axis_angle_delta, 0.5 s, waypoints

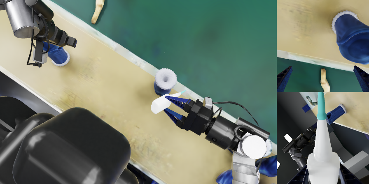R 322 -92 271, 2 98 -19, -54 -15 -83, 48. L 311 379 200, 13 2 -99, -26 97 -1, 103. Camera 149 -102 1029, 19 14 -97, 56 -83 -1

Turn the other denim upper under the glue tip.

right position: 0.0 0.1 0.0; rotation: -0.35 -0.30 0.89 0.4; gripper: 0.4
left position: -2.3 7.0 -0.2; rotation: 0.49 0.20 0.85 1.2; gripper: 10.3
